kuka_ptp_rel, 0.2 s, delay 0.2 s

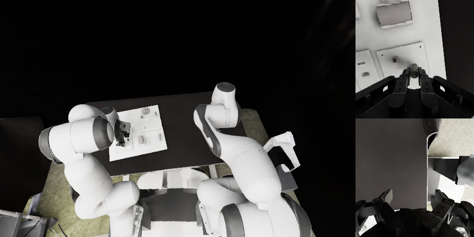R joints -1 -41 1 -155 1 112 44, 323 -249 309, -2 0 -100, -100 0 2, 85. L joints 13 9 -5 -150 1 154 54, 405 302 56, -9 -2 -100, -100 4 9, 15. Camera -175 -33 1194, 55 -3 -83, -6 -100 -1

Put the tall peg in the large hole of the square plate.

L: PTP_REL {A1 -0.16, A2 -0.02, A3 0.14, A4 -0.32, A5 0.36, A6 0.59, A7 -0.39}
L: GRIP(0.3)
